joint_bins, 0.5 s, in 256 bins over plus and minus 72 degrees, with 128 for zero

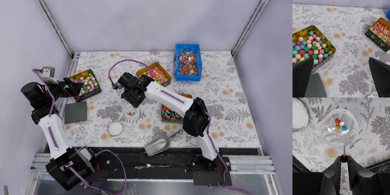R joints 54 123 117 -62 -2 -2, 271 84 131, 19 32 -93, 84 -54 -1, 12. L joints 36 60 50 -10 52 1, 318 377 268, 93 -29 -21, -23 -94 26, 98. Camera -157 3 960, 50 2 -87, 1 -100 -2

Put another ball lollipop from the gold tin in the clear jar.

130 136 128 132 128 129 13 128 128 128 128 128 128 253
